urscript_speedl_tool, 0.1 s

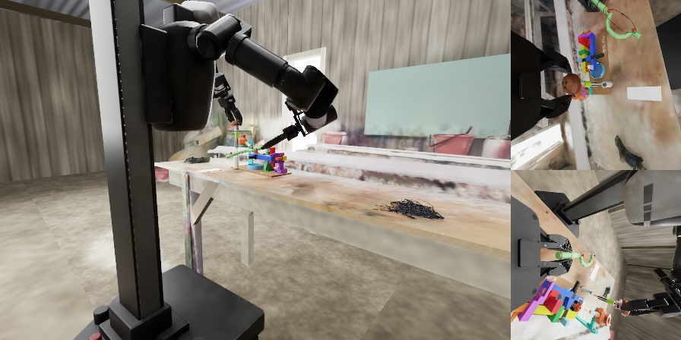R 39 110 1180, -84 50 21, 21 -6 98, 16. L -96 8 1425, 39 88 27, -57 0 82, 54. Camera 258, 0 18 98, 100 0 0

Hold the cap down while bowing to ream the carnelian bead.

speedl(in_tool([0.000, 0.000, 0.000, 0.00, 0.00, 0.00]), a=5) # right
rq_move(255) # right
speedl(in_tool([-0.255, -0.182, -0.066, 0.03, 0.00, -0.02]), a=5) # left
rq_move(148) # left
